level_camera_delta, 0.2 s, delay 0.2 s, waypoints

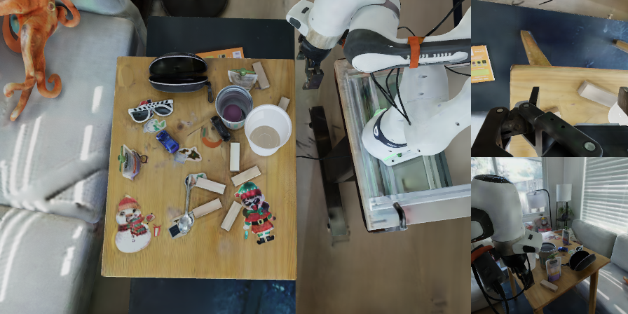R 183 1151 460, -11 98 -18, 11 -17 -98, 88. Camera 1235, 0 98 20, 100 0 0

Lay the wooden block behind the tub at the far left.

R470470510506491507500
